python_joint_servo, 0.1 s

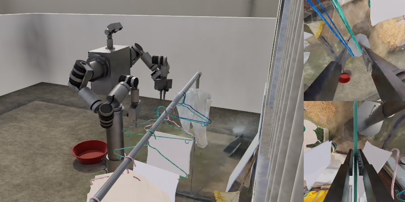R joints 152 -71 27 110 71 -113 72, 309 -307 1388, -3 3 -100, -15 99 3, 7. L joints -137 -97 155 -100 -47 111 -57, 350 137 1428, -1 -16 -99, -49 -86 14, 26. Camera 930 -1742 2125, -31 89 -34, 94 33 0
right.servo_j([2.656, -1.244, 0.477, 1.921, 1.243, -1.970, 1.257])
right.gripper.move(0.007)
left.servo_j([-2.384, -1.699, 2.699, -1.752, -0.824, 1.942, -0.993])
left.gripper.move(0.026)

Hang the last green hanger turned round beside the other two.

right.servo_j([2.657, -1.187, 0.527, 1.968, 1.316, -1.994, 1.179])
right.gripper.move(0.000)
left.servo_j([-2.461, -1.707, 2.706, -1.687, -0.891, 1.924, -0.843])
